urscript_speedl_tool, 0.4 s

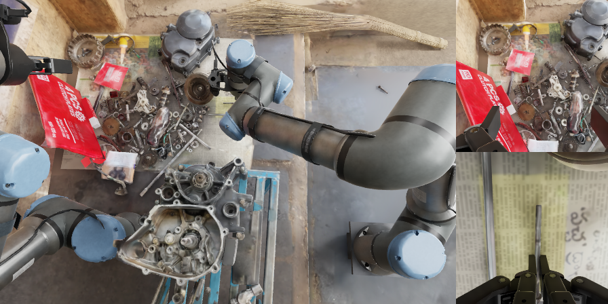R 13 973 438, 0 100 0, 3 0 100, 5. L -408 562 343, 1 88 48, 100 1 -4, 87. Camera 989, -3 97 25, 100 3 0

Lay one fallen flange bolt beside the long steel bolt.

speedl(in_tool([-0.001, -0.001, -0.029, 0.00, 0.00, 0.00]), a=5) # right
rq_move(191) # right
speedl(in_tool([0.000, 0.000, 0.000, 0.00, 0.00, 0.00]), a=5) # left
rq_move(1) # left
